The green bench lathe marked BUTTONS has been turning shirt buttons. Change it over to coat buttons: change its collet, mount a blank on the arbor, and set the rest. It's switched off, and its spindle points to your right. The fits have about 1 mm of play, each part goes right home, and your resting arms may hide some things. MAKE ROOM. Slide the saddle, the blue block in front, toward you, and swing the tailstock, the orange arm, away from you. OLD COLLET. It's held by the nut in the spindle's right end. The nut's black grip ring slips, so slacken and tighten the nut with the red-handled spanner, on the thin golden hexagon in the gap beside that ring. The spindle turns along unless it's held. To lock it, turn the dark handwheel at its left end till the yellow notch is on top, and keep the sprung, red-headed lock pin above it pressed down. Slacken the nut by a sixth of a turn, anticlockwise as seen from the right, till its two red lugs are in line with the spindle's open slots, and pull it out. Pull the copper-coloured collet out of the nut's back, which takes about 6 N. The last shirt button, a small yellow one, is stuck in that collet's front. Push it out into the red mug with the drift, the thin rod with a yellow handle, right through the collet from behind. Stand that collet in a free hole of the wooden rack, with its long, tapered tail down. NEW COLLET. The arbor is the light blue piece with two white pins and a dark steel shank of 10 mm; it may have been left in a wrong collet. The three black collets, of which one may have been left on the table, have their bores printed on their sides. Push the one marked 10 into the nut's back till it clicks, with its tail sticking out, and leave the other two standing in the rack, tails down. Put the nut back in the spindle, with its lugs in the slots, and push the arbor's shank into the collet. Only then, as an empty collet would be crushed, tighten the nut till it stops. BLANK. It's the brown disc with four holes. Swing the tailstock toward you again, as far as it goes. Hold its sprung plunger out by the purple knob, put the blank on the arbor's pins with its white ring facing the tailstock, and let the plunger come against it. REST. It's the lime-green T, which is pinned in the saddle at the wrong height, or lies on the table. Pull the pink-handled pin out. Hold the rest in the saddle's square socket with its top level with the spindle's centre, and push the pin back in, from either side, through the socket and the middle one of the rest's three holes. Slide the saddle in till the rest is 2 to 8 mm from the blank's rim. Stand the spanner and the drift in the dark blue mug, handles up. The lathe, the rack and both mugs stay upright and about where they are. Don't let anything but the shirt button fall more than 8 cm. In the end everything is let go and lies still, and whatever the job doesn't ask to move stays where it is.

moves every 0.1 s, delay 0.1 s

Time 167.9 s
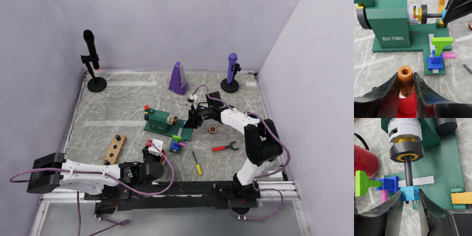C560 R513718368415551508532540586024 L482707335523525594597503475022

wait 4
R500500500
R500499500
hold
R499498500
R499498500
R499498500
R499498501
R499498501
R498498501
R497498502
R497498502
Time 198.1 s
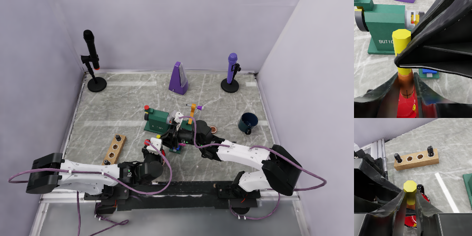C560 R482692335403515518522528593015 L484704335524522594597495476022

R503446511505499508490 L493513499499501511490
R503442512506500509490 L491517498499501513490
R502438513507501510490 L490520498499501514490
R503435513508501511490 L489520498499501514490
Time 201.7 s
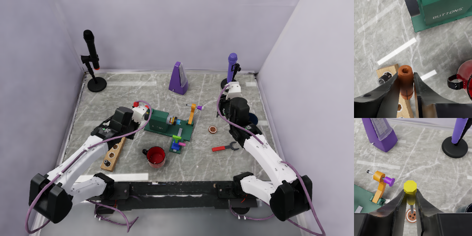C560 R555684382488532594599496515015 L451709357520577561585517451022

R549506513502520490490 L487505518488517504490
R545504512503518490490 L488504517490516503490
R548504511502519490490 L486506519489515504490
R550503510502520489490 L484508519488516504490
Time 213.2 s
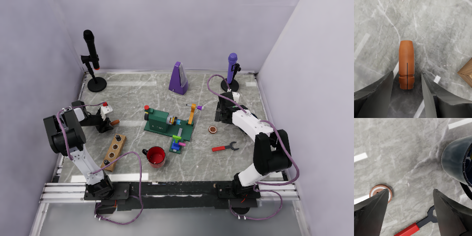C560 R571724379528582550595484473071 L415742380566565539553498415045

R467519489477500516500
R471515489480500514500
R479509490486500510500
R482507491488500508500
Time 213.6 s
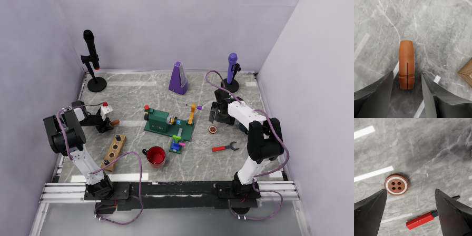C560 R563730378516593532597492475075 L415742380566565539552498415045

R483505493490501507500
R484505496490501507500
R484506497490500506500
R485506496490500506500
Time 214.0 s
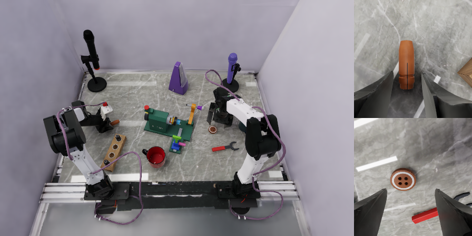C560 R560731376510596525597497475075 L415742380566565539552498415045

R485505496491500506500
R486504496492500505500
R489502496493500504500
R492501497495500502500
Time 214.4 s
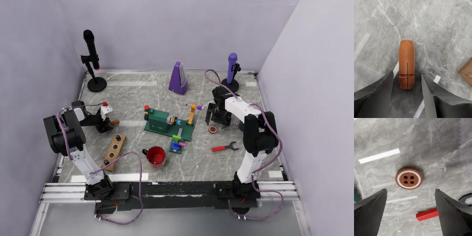C560 R557733376505598519597499476075 L415742380565565539553498415045

R493500498496501502500
R494500498496501501500
R494500498497501501500
R495500499497500501500
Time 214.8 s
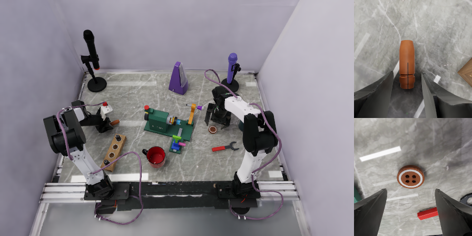C560 R556733376504598518597500475075 L415742380565565539553498415045

R495500498
R497500498
R498500498
hold
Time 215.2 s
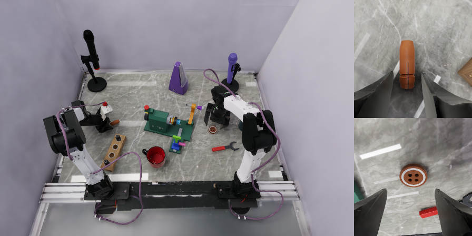C560 R555733375504599515597500475075 L415742380565565539553498415045

hold
hold
hold
R501506501 L500500500500500500460
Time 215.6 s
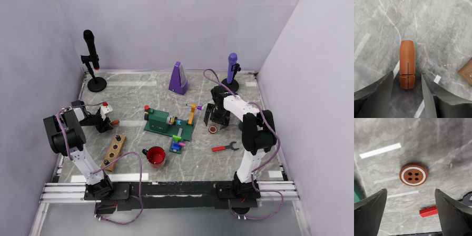C560 R555733375504599515597500475075 L415742380565565539553498415045

R502512501 L501500500500499500460
R502519501 L500500500500500500468
R502524501 L500500500500500500479
R502528499 L500501500500500500478
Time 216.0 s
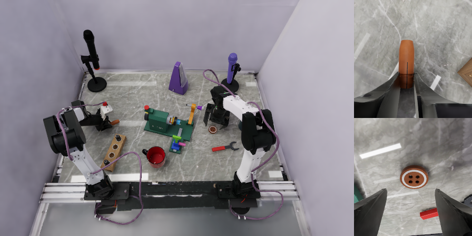C560 R555735376503599515597500475075 L415742380565565539553498415022

R502529498 L500501500500499500478
R502522498
R502514499
R502508499 L500493500
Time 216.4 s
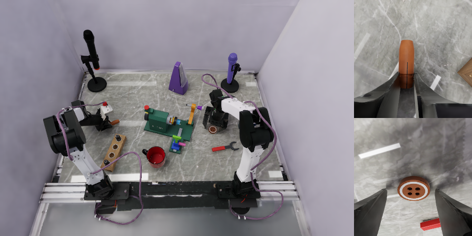C560 R555741375504599514597500475075 L414742380565565539553498415022

R502506498 L500486500
R503506497 L501473499
R503506496 L501463498
R503505496 L502464494493494498490
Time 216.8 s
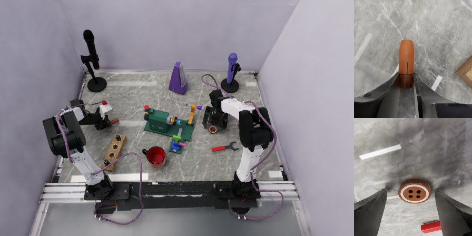C560 R555742376503599515597500475075 L414737380565565541553500415022

R502502498 L503470488487490497490
L505480480480485495490
L506486477476483494490
L506487477475481494490
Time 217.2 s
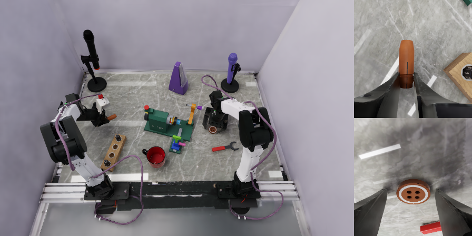C560 R555743375504599515597500475075 L414727378562567542560494420022

R502501500 L505485479475480495490
R502501500 L504485479476479496490
L504485479476479496490
L504487478475479496490
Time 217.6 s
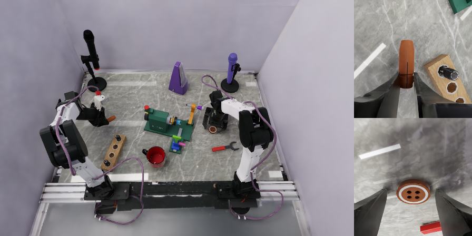C560 R555743375504599515597500475075 L415722373558572538573476436022

L504488478475479495490
L504490478475479495490
R502501500 L504491478475479495490
L504491478476480496490
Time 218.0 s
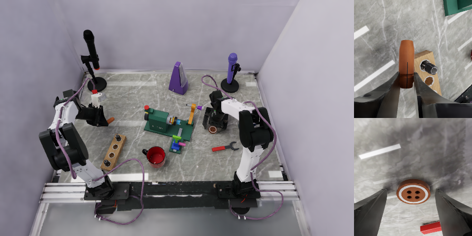C560 R555743375504599515597500475075 L416718368554577534582461457022

L504491479476480496490
L504492478476480497490
L504493478476479497490
L504494478476479497490
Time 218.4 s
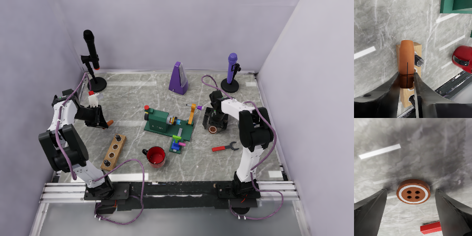C560 R555743375504599515597500475075 L417716362551581527586452482022

L503494478476479496490
L503494478476480496490
L503494478476480496490
L502495478476479497490
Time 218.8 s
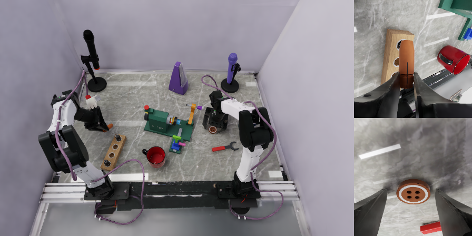C560 R555743375504599515597500475075 L419714357550584520585448508022

L501496478475479497490
L500497477475478497490
L500497477475478497490
L501498477475478497490
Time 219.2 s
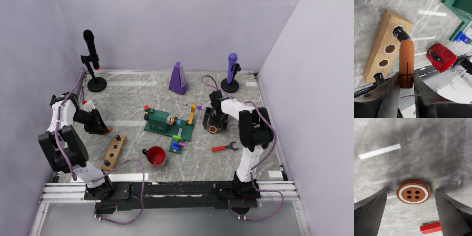C560 R555743375504599515597500475075 L420713352550586513579449533022

L502499476475479496490
L502501474474479496490
L503503472473479495490
L504506470472479495490
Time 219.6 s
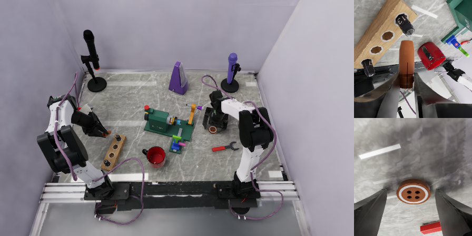C560 R555743375504599515597500475075 L420712348550586507569455556022

L506508469471479494490
L506509469471479494490
L506509470471479494490
L506510470471479494490
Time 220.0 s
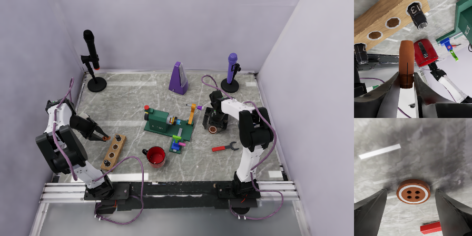C560 R555743375504599515597500475075 L421713343553585501554465576022

L506511470471480494490
L507511470472481494490
L507512471472481494490
L507513474475484494490
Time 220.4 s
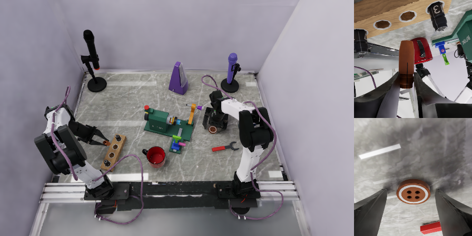C560 R555743375504599515597500475075 L421716337556582496537479591022

L506514476477486494490
L505515480482491495490
L504516484485494496490
L503517487488497496490
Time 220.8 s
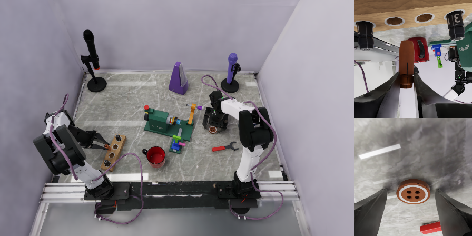C560 R555743375504599515597500475075 L422719333560580492525491596022

L503516489490498497490
L503516488491499497490
L503515488491499497490
L503515488491499497490
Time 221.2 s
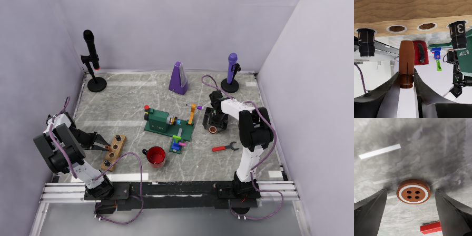C560 R555743375504599515597500475075 L423722333560580492523493597022

L503513488491499496490
L503510488491499496490
L503507488491500496490
L503505487491500496490
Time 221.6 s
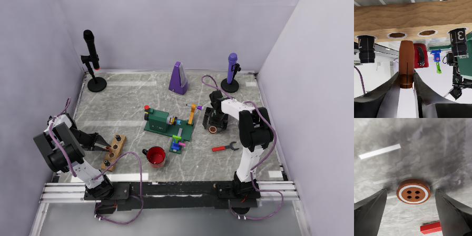C560 R555743375504599515597500475075 L422724333560580492523493597022

L504505487491500496490
L504504487492500497490
L504504488492500497490
L503501491494500498490
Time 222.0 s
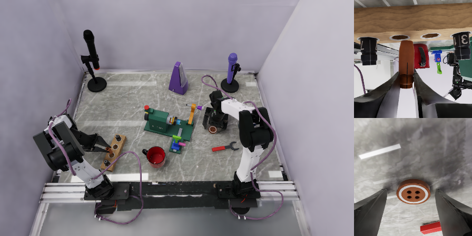C560 R555743375504599515597500475075 L423725332561579489523496597022

L502499494496500498490
L502498496497500499490
L502498497
L501498498
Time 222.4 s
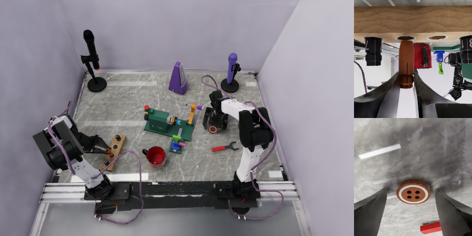C560 R555743375504599515597500475075 L423726331562578486523499597022

hold
hold
hold
hold
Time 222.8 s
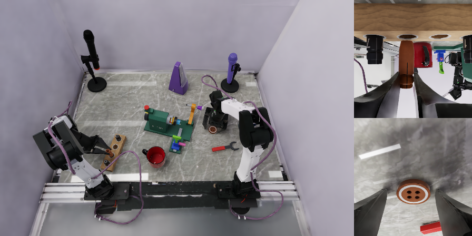C560 R555743375504599515597500475075 L423725330562577485522500597022

hold
L500501501
L500502502
L499504502499500500490
L499505502
L499507502
L499508502
L499508503
L499510503
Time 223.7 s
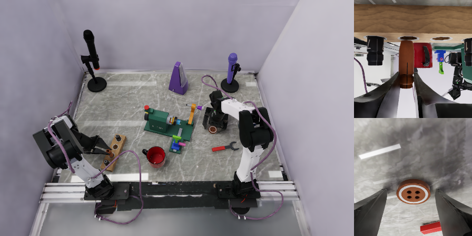C560 R555743375504599515597500475075 L423726330563576484522502597022

L498511503
L498513503
L498514503
L500500500500500500490
